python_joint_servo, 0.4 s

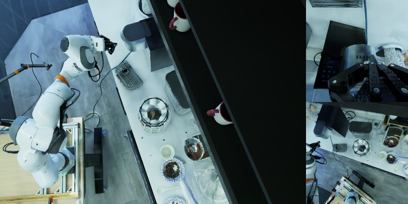R joints 27 18 38 -103 -56 143 66, 412 638 285, 56 34 -76, -51 86 0, 0. Camera 582 3 1479, 2 22 -97, 100 -9 0
arm.servo_j([0.464, 0.316, 0.660, -1.789, -0.973, 2.497, 1.152])
arm.gripper.move(0.000)

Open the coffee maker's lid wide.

arm.servo_j([0.479, 0.328, 0.645, -1.768, -0.994, 2.500, 1.166])
